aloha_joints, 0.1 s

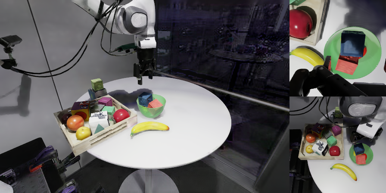R joints -4 21 4 -99 -1 120 81, 652 -8 182, 0 0 -100, 98 19 0, 83. Camera 194 -491 457, 60 64 -47, 73 -69 -1
[-0.068, 0.359, 0.066, -1.732, -0.024, 2.088, 1.415, 0.99]

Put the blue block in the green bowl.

[-0.069, 0.367, 0.067, -1.719, -0.016, 2.084, 1.405, 1.00]
